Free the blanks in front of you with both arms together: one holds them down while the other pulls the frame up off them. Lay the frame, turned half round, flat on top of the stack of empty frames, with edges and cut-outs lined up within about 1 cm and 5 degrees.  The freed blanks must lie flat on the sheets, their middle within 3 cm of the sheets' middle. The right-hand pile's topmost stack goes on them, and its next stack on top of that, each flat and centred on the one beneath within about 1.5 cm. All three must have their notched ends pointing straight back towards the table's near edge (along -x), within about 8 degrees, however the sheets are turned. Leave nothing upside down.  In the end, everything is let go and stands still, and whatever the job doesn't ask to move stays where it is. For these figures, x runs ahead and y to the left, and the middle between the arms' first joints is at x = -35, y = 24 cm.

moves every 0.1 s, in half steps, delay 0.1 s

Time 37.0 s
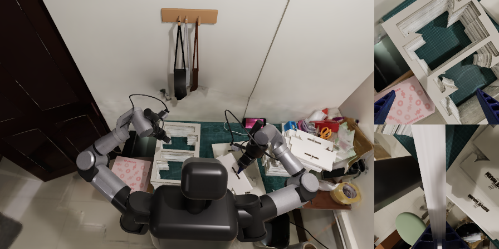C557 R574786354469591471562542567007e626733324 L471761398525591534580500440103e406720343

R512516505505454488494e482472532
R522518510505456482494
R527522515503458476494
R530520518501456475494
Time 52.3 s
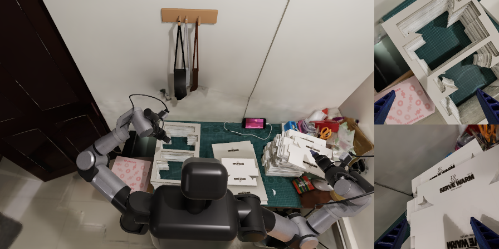C557 R666754365505547588565566462074e625759278 L471761398525591534580500440103e406720343

R484498432515516545487e472520446
R490504436501522548491e480498439
R498512442497524547487
R501518448497524547491
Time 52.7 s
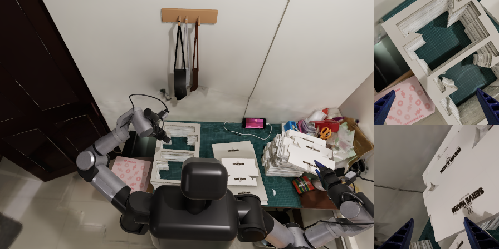C557 R663755352502542591532586460059e620763269 L471761398525591534580500440103e406720343

R504518455498520542489
R503516462499518538493e485488456
R502512472500514527495e488486458
R503512480497508518500
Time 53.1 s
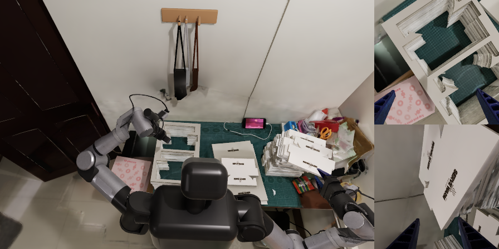C557 R664757344503543590503590457048e617763263 L471761398525591534580500440103e406720343

R502504491498504509500
R501502496
hold
hold
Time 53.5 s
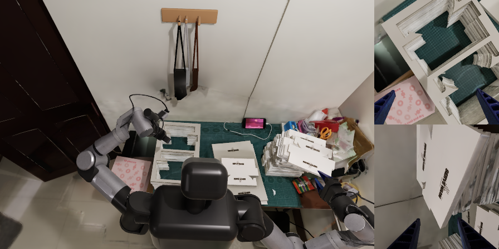C557 R664758343502544590499590456047e616763262 L471761398525591534580500440103e406720343

hold
R501508502508500500500
R501514504515500500500
R501528510529500500500
R500538515541500498500
R501548516547500503500
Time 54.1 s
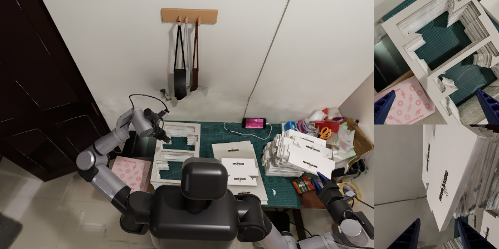C557 R664764345503526597501597474047e611771265 L471761398525591534580500440103e406720343

R501544518549500502500
R503532532534500503494
R503520547520500503494
R503506560510500499492
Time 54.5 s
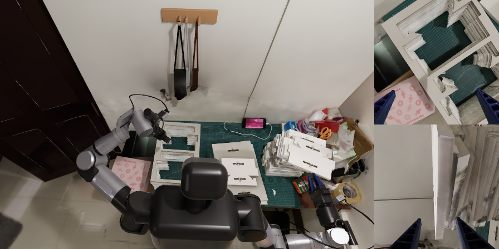C557 R664770351502501600501600499042e605780274 L471761398525591534580500440103e406720343

R502504562502500501495
R499498546500500500490
R498496530502500499492
R500498515502500499466
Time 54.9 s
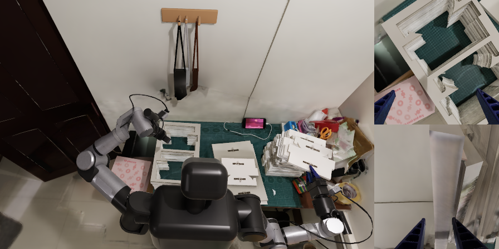C557 R665771360503500600500600500031e605782279 L471761398525591534580500440103e406720343

R500500506500498500469
R501500502500500500483
R499498502500500500491
R498498501500500500493
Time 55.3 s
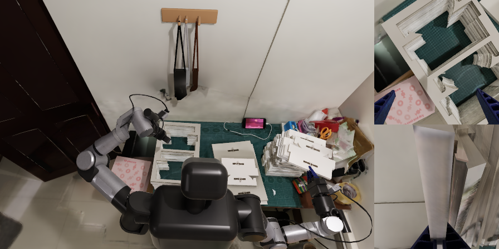C557 R665771361503500600500600500007e605782279 L471761398525591534580500440103e406720343

R500498500500500500493
R500490500500500500494
R500480500
R500460500
